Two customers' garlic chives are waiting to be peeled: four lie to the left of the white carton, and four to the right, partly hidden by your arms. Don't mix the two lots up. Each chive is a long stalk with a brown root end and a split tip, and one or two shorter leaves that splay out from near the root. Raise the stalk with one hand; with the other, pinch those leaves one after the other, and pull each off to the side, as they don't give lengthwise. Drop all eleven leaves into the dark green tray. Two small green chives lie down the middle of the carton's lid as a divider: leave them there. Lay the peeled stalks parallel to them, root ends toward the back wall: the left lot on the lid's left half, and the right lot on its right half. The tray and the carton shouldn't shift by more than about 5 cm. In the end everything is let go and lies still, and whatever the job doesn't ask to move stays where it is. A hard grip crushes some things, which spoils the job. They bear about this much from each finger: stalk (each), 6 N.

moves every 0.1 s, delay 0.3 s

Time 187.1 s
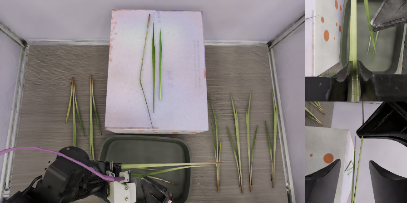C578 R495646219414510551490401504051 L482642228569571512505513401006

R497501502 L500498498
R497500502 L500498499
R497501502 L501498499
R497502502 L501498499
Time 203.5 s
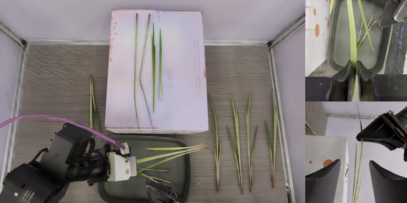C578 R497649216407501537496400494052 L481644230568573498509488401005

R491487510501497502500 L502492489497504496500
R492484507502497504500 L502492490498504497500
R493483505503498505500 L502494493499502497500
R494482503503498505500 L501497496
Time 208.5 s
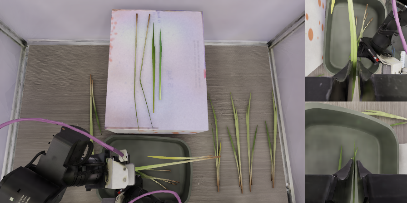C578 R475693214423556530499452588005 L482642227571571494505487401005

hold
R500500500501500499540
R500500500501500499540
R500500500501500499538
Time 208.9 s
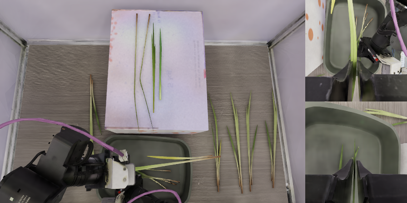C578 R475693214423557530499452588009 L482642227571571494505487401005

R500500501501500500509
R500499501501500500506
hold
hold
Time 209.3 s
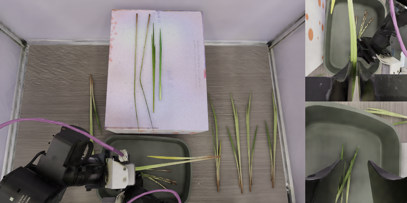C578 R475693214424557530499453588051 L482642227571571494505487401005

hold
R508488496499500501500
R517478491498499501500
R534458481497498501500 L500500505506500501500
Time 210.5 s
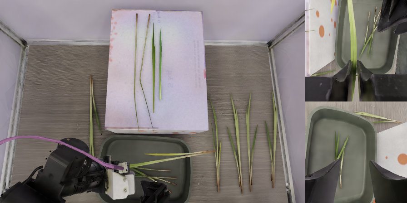C578 R500653209419552527500455589052 L480644229568572517504519402005

R552445498487488493500 L507483527552500499500
R525454513484484494500 L506480526552499499500
R500466526480481494500 L506478525552499498500
R473485534478479496500 L505474523549498498500
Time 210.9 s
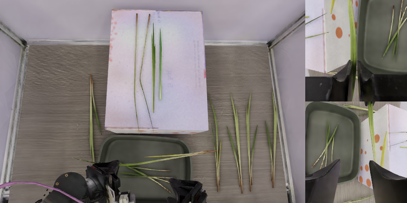C578 R517631215420553528501455590052 L480647231567564539500552414005

R458495537478479497500 L505472522545498497500
R460515523481484498500 L504470519538498496500
R467518506487489500500 L503471516532498496500
R482524486490493500500 L503473512524498496500
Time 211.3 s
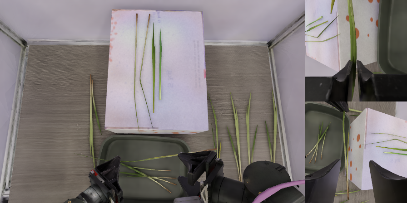C578 R510619237420559509488468594052 L481648234567544560497582443005

R488519480494494502500 L503475508517499496500
R492517485496496503500 L503479505512499496500
R494509489499497505500 L502483504509499496500
R494502490501498506500 L502486503508499497500
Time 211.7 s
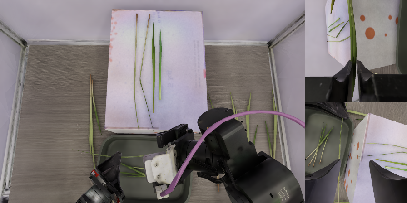C578 R505628239422563499481478596052 L481645236567534566497590457005

R493501490500498506500 L502487502507500497500
R494500488500498505500 L502489502506500497500
R495500486499497505500 L501492501505500498500
R496498485499497504500 L501494501503500498500
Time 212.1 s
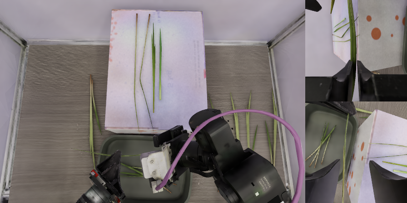C578 R504633240422562499481478596052 L482643237567530568498592461005

R497496485498497504500 L501497500
R496494485498498504500
R497494485498498504500
R497495485498498503500 L500502500
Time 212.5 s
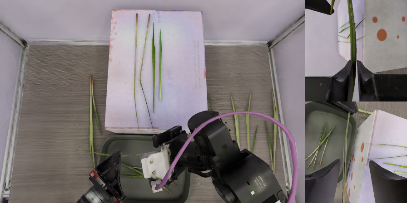C578 R504634240421562500481477595052 L482641237567526569500593464005

R498495485497497503500 L500502500
R498495487498498503500 L500502500
R499497491498498502500 L500502500
R499500495 L500502500
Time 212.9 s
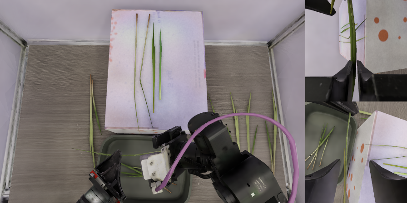C578 R503633238420560499481476595052 L482641237568526569501594465005

L500502500
L500502500
R500502501 L500502500
R500502501 L499502500
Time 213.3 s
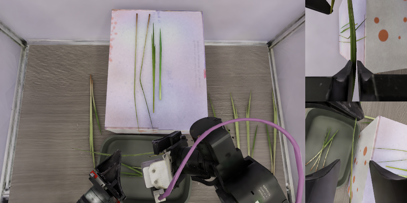C578 R503632236419559497480477595052 L482641237568526569501594465005

R500502501
R500502501 L499502500
R500502501 L499502500
R500502501 L499502500
R500502501
R500502501 L499502500
R501503499499500499460 L499502500
R502504497499500499460
R502504497499500500464
R501504497500500500492
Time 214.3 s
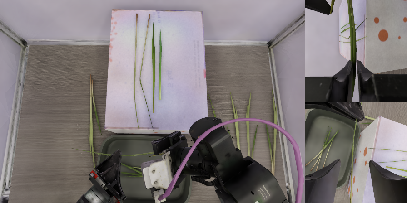C578 R503632236419559497480477595042 L482641237567526569500594465005

R501504498
R502501498
R502494497500500503500 L501498500
R501489496500499506500 L501498500
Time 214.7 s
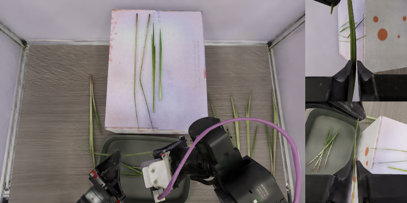C578 R503634235420559496479479595005 L482642237567527569500593464005

R511473488501500506500 L501497500
R521458481502501505500 L502497500
R543461469506505503500 L502495508496496498500
R563468460510508501500 L501494516492490497500
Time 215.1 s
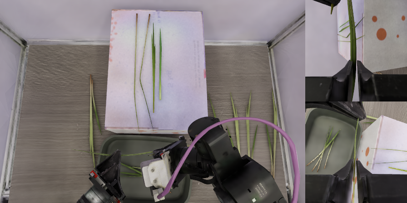C578 R503633235419558495479479596005 L482642237567527569500593464005

R565501457513512498500 L501491530484481493500
R552527459514513496500 L500484539480473490500
R512553477512510496500 L497485543476468487500
R480561500511509497500 L493487542473464486500
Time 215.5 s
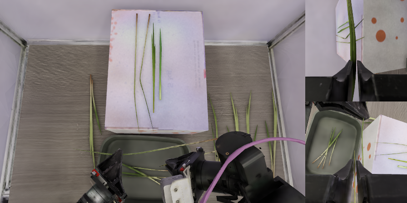C578 R517624225417556505487473595004 L484642240565531570502591458005

R457562517511509498500 L489494538472463484500
R449560526511512500500 L489499533471463483500
R449553528513514502500 L488505527472463482500
R448548528514515505500 L488508523472464481500
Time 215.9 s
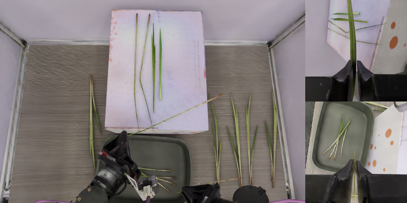C578 R518645211421561507485470594004 L487635254548540578526578443005

R446547527513514506500 L488509519474464479500
R445549526512514506500 L488510516475464477500
R445548524512514506500 L489510513478463475500
R445546523513513507500 L491510512480463474500
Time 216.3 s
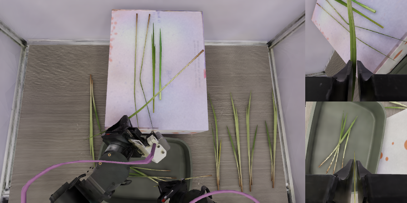C578 R502670211425564514488465593004 L486635265531554578561552440005

R450538521512512508500 L492511510482463473500
R454531521512512509500 L492511510484463473500
R463518520511511510500 L492514514486463472500
R469510518510510509500 L492517519487463473500
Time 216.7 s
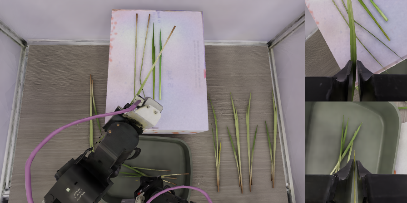C578 R489689212428566520490461592004 L486637269522561576584527454005

R481500516508508508500 L493525530488470479500
R489494515506507507500 L495532539489478486500
R494491513505506506500 L496530535491487492500
R496491512504505505500 L498526527492493495500
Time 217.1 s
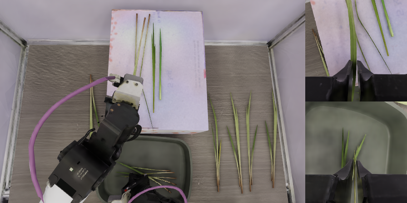C578 R480697213427563527496456590004 L484642277513567573599498485005

R497494511504505504500 L500512512495497497500
R498495510504505504500 L500500504498498498500
R499496509503504503500
R500499506502503501500 L498501500
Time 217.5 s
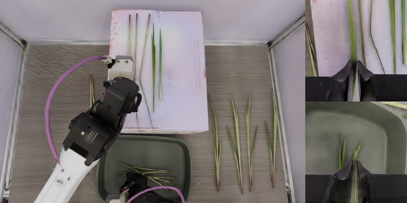C578 R479696215425560529499454589004 L484650285511572569599492492005

R502502503 L498500501
R502503501 L498500501
R502503500 L498500501
R501502500 L497501500
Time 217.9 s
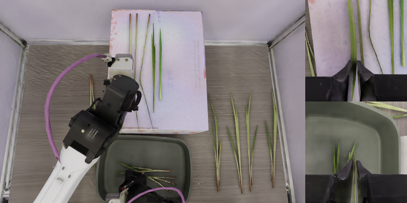C578 R478694217425557533502452588004 L484650285511572569599491493005

R501502499 L497502500
L497501500
L498501500
L498501500
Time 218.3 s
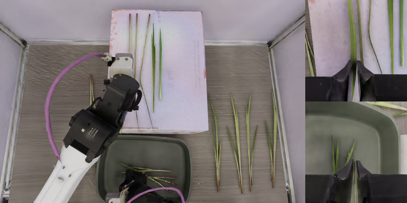C578 R478695217425557534503452588004 L484650286511572568599491494005

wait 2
R501499499499499500518 L498498500501500500514
R501497499499499500518 L497496500501500500512
R501483499499499500514 L497483499505500500509
R500469499 L497470498508500500500
R504458497508498500500 L498456493512500500500
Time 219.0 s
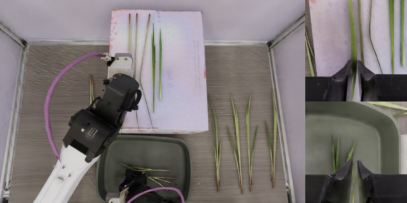C578 R478695217425558534502452588021 L484650286511572568599491494018

R504445498517496503500 L498443488516501499500
R508438497528494504500 L481447479513499497500
R514441495536492502500 L468454471509499495500
R519448495540492500500 L449471463504497494500
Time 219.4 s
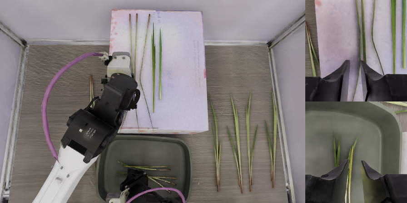C578 R480688216425556536501448585022 L481645286508569572600492496017

R520446498543492500500 L438485463501496492500
R517441501544493502500 L438507462500496491500
R516436500545493503500 L446521461500497490500
R516435499545493504500 L463538464501500491500
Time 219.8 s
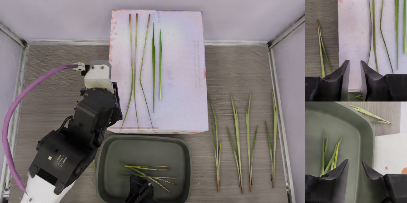C578 R485678213422546543493426567022 L467638275506568573599490502017

R516435498545493503500 L475547470503502491500
R515439497541494503500 L485555477505503492500
R513443496538494503500 L489559481506503492500
R510452496531495503500 L490558484508503493500
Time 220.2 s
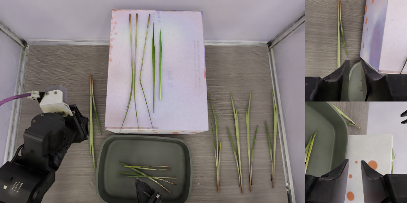C578 R491666213418527550489406533022 L447652260503573569598485512017

R508460496525496503500 L490556486509503494500
R505470496517497503500 L491548490509504494500
R503477497511498503500 L493540494510504495500
R501483497507498503500 L497526500510505496500
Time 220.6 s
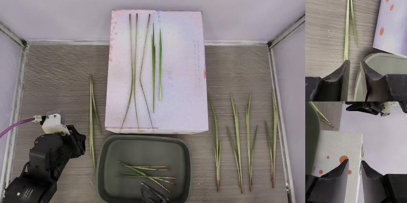C578 R495654213415510552489401502022 L439679248504576565597481517017

R501486498505498503500 L501518502510506497500
R501488498504499503500 L504504506510506497500
R501488498503499503500 L506496508509506498500
R501489498502499503500 L507492508508506499500
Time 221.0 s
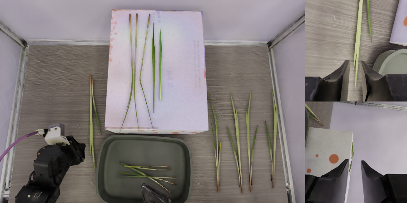C578 R495652213415508552489401496022 L436691244505576565596479518017

R501492500 L507493506507506499500
R500495500 L506494505506506499500
L506495503505505499500
L505496502504504500500
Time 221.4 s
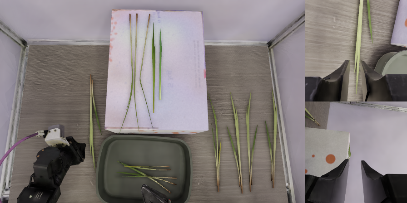C578 R495649212414504551491401494022 L436691246506573568596477516017

L503498501502503500500
L502500500
hold
L501502499
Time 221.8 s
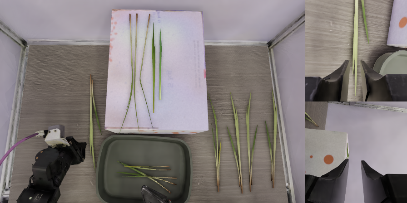C578 R495649212414504551492401493022 L437690246509570571596476512017

L500502499
hold
hold
hold
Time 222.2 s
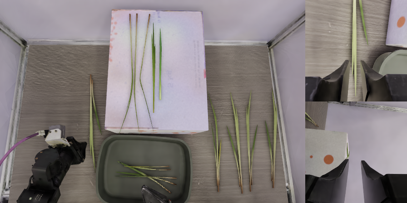C578 R495649212414504551492401493022 L437690246510570571596475511017

L504516502500500499520
L507527505500500498520
L509534506500500497515
L509523507
L510512512504499497500
L510506515505499497500
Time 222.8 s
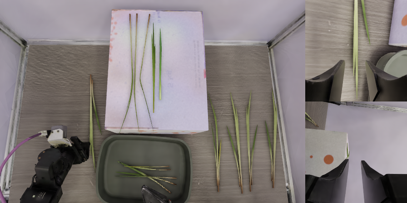C578 R495649212414504551492401493022 L437698246509572569596476512037

L510510513503499497500
L508512509502499497500
L507510508502499497500
L506507508502498498500
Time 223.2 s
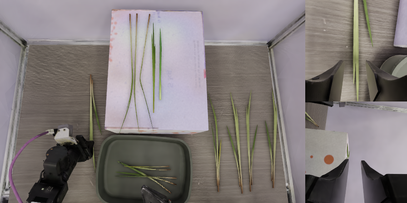C578 R495649212414504550491401494022 L439703248511571570596475510037

L507506508502499498500
L507507507
L506508506
L505506504
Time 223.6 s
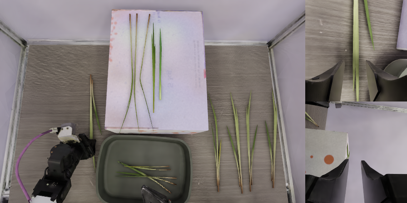C578 R495649212414504550491401494022 L440706250512570570596474510037

L504503503
L504500502
L504500502
L503501501
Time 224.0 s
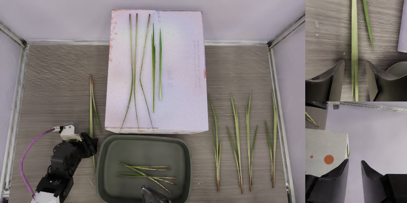C578 R495649212414504550492401494022 L441708251512570571596474510037

L503501500
L503502500
hold
hold
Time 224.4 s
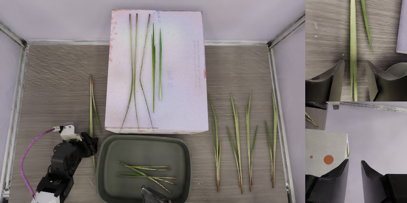C578 R495649212414504550492401494022 L441707251513569571596473510037

hold
L498499500
hold
hold
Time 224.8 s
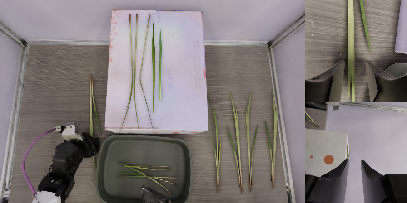C578 R495649212414504550492401494022 L442708251513569571595472510037

hold
R500500500500500500530 L499500500500500500469
R500500500500500500530 L499500500500500500469
R500500500500500500522 L499500500500500500478
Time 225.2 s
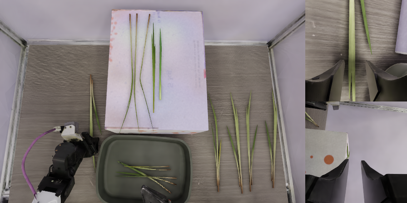C578 R495649212414504550492401494022 L442708251512569571595472511037

hold
hold
hold
L500500500500500500508
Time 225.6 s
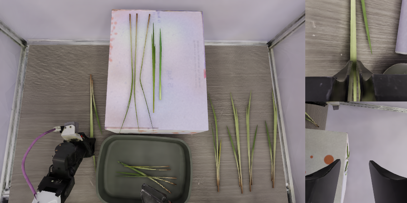C578 R495649212414504550492401494051 L442708251512569571595472511005

L498485500
L496470500502500500500
L494443498504500500500
L493420500507500500500
L495407496507501501500
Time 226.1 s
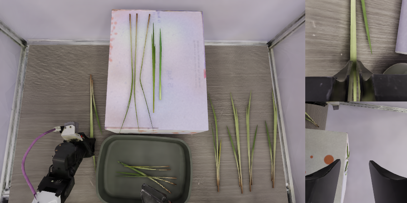C578 R495649212414504550492401494051 L442707250512570570596472511005

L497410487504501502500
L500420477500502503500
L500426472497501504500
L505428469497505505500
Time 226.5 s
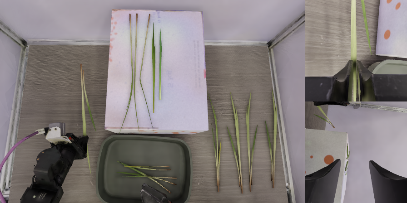C578 R495649212414504550492401494051 L441678252513558581595469508003

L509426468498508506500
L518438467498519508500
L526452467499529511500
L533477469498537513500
